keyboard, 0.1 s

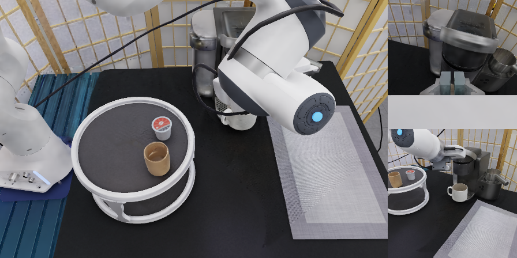R 132 472 512, -14 50 85, 96 -13 24, 5. Camera 785, 0 81 58, 100 0 0

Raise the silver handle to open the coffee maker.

> d1 f2 w8 i2 e3 j2 x1
